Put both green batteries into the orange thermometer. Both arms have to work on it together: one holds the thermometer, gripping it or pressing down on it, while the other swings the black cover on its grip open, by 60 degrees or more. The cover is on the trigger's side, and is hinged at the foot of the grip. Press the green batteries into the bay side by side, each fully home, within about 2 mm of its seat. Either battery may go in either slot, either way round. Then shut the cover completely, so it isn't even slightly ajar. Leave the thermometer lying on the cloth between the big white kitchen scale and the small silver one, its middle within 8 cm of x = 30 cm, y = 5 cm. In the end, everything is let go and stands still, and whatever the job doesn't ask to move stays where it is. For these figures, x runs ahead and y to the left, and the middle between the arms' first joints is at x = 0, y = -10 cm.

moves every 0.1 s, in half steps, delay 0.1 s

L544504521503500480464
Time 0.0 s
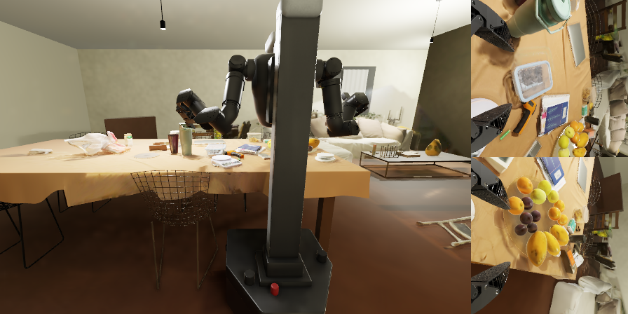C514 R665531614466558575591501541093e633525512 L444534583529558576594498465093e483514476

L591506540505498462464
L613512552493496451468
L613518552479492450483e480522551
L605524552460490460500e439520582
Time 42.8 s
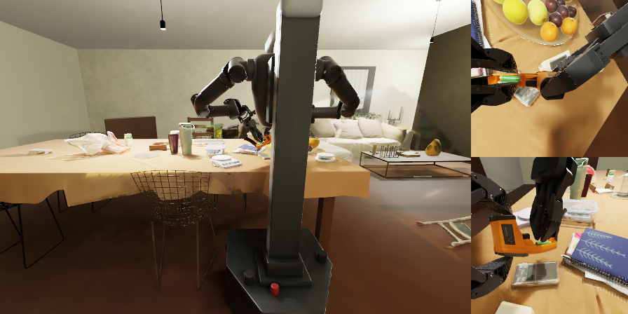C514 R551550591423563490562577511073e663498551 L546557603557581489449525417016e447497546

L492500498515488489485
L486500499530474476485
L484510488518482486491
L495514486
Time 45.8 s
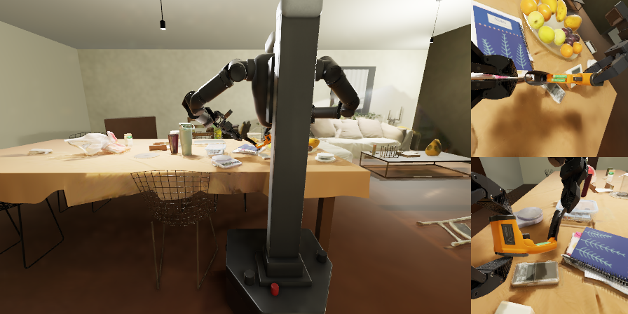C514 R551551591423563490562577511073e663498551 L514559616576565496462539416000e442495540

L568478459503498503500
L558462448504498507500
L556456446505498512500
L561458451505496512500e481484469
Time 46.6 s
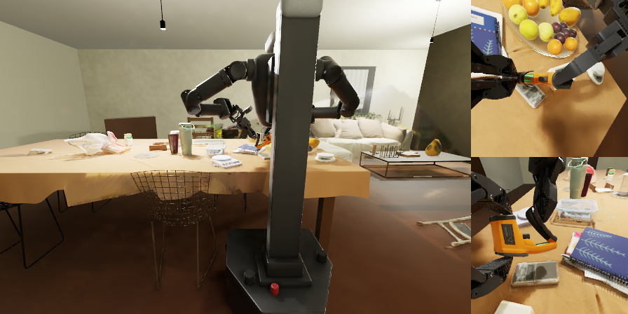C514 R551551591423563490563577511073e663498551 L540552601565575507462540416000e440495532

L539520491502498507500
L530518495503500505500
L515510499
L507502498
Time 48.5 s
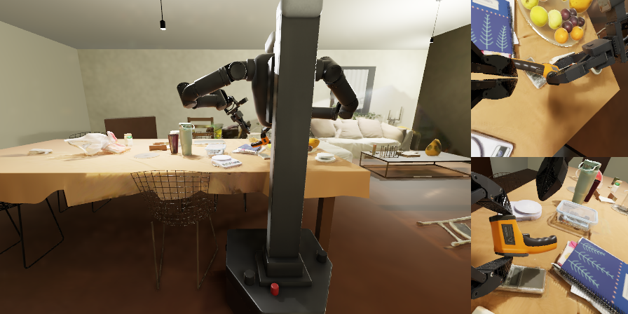C514 R541555591425567504560565546073e660502550 L517540597557581489461515409000e432482531

R436536476568472490490 L376482503484496508500
R446546477567470485490 L371490504484494508500
R450548476566470483490 L372494500484496508500
R460558480560472482490e465530490 L421500502490496506500
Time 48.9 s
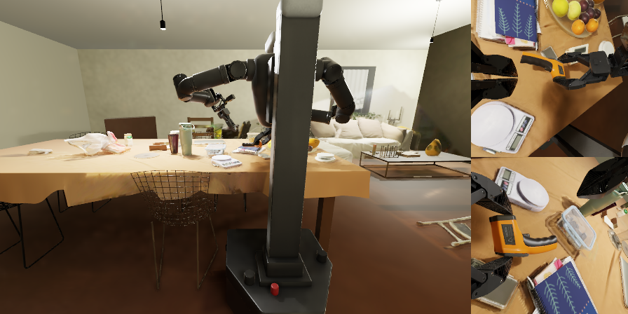C514 R530563589430568524552525582073e654508548 L492538596554582479461501408000e429474529

R464564479556472481490e465528492 L472500506
R477580484537482484490
R484594482519490490490
R497562495508498494490
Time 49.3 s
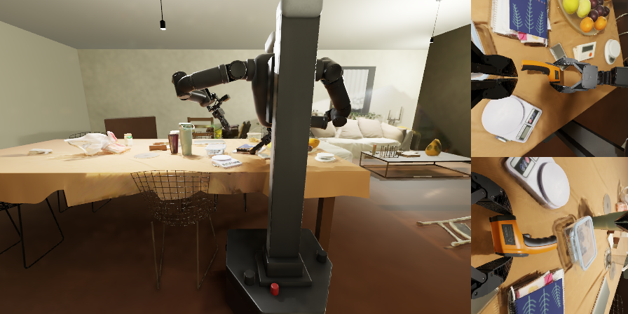C514 R524577587433565534541495591073e648512547 L489538596553582479463500407000e428472528

R502526492
hold
R503500505
R503500505
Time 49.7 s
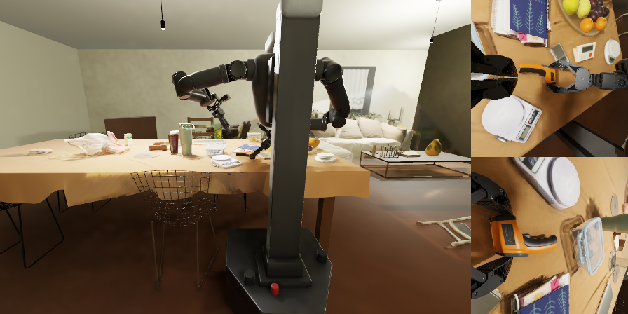C514 R524580586433567533540495591073e647513546 L489538596553582479463500407000e428472528

R503502503
R501502502
hold
R502504500
R500508500
R500510498
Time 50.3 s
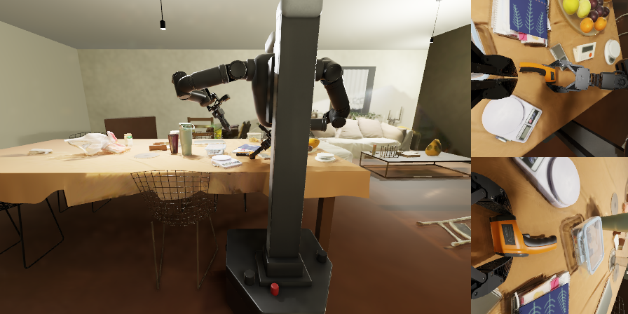C514 R524581587434566534541494591073e647513546 L489538596553582479463500407000e428472528

R499510496
R497510495
R497510497
R497510495
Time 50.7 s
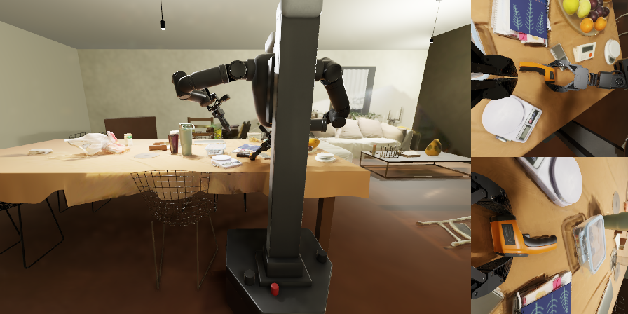C514 R524583587434566534541494591073e646514546 L489538596553582479463500407000e428472528

R499510496
R500500500
R500500500500500500490
hold
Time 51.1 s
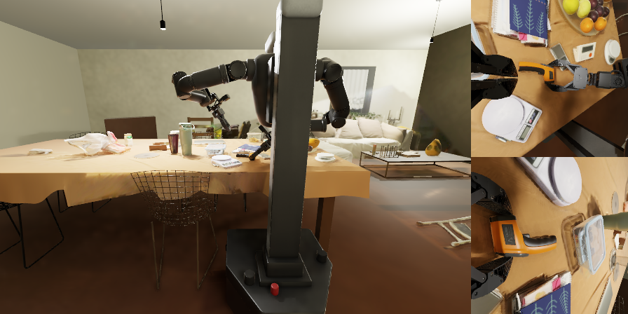C514 R524583587433566534541494591073e646514546 L489538596553582479463500407000e428472528

hold
R500502498500500500518
R500502498500500500518
R500502498500500500516
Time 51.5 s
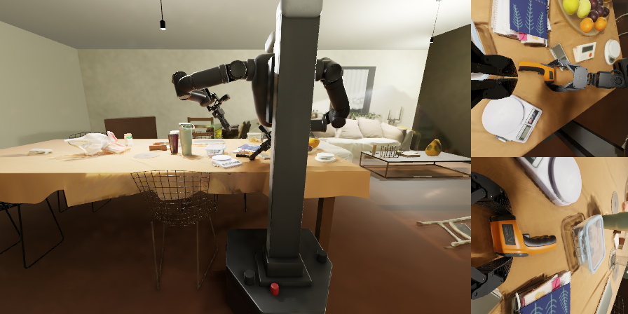C514 R524582587433566535541494591082e646514546 L489538596553582479463500407000e428472528

R501504496500500500508
hold
hold
hold
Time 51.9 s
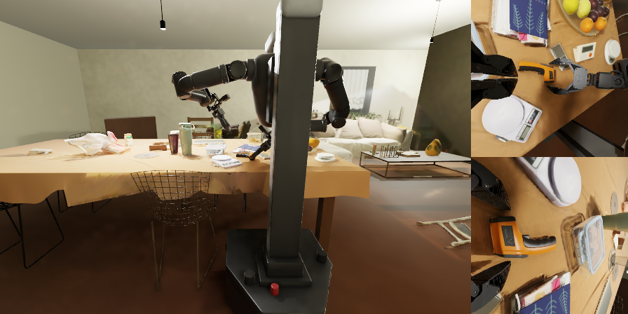C514 R524583587433566535541494591091e648513545 L489538596553582479463500407000e428472528

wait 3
R523470489
R547438476
R549416477
R540410479
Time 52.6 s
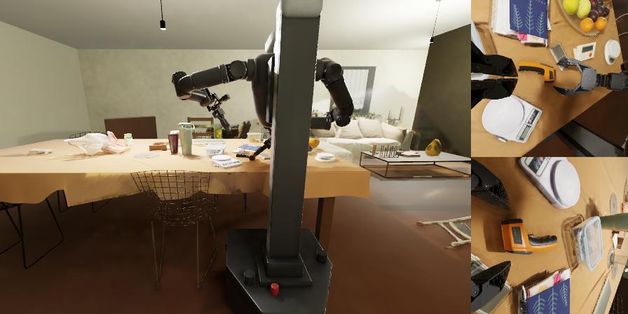C514 R532574583434566534541494591091e654510544 L489538596553582479463500407000e428472528

R533404483
R529400489e530482487
R513436497e513494489
R502474500
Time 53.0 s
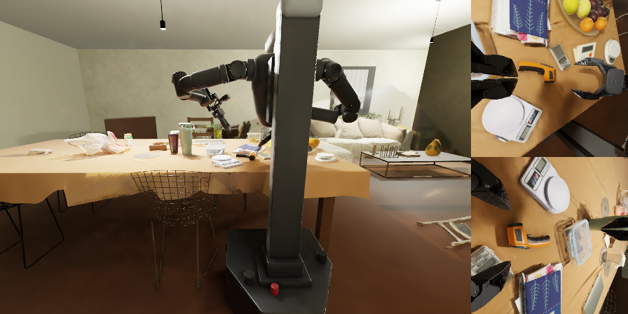C514 R537557580433566535541494591091e661505542 L489538596553582479463500407000e428472528

hold
hold
hold
hold
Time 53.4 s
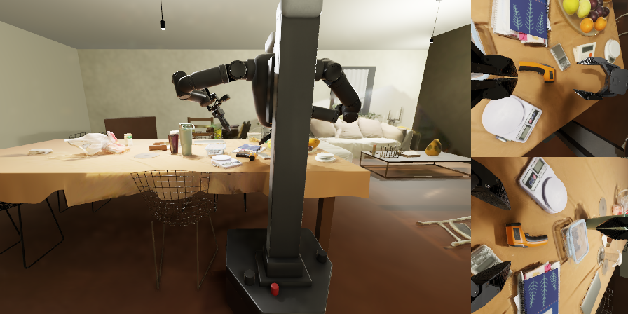C514 R537557580433566535541494591091e661505542 L489538596553582479463500407000e428472528

hold
hold
hold
hold
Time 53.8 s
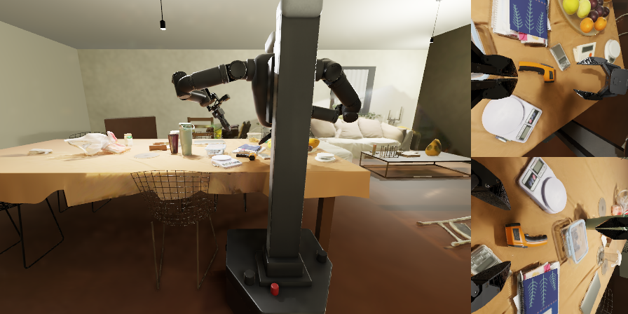C514 R537557580433566535541494591091e661505542 L489538596553582479463500407000e428472528

hold
hold
hold
hold
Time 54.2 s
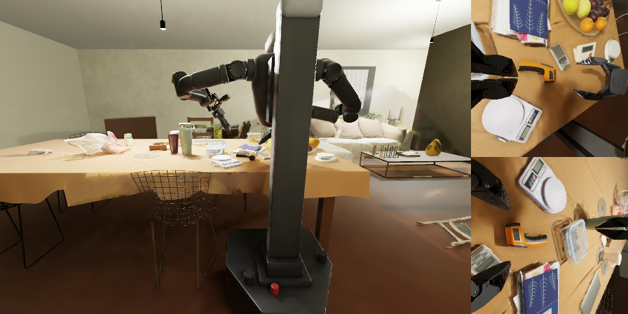C514 R537557580433566535541494591091e661505542 L489538596553582479463500407000e428472528

hold
hold
hold
hold
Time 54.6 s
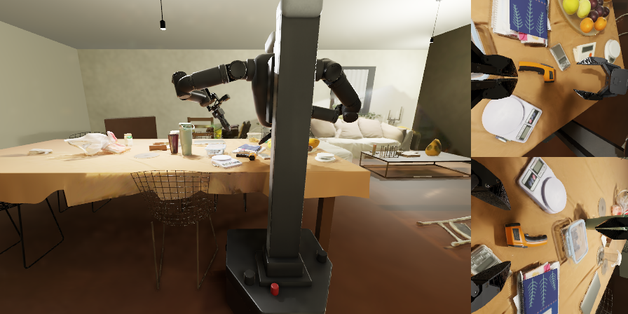C514 R537557580433566535541494591091e661505542 L489538596553582479463500407000e428472528

done
